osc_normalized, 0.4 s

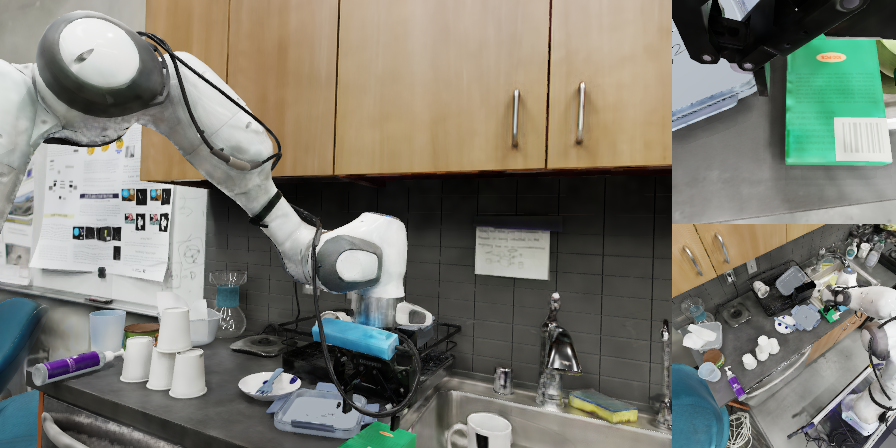R 500 -304 59, -1 3 -100, -20 -98 -3, 89. Camera -173 -529 381, 91 41 1, 41 -91 3

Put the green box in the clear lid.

[0.000, 0.004, 0.001, 0.004, 0.001, 0.004, -1.00]
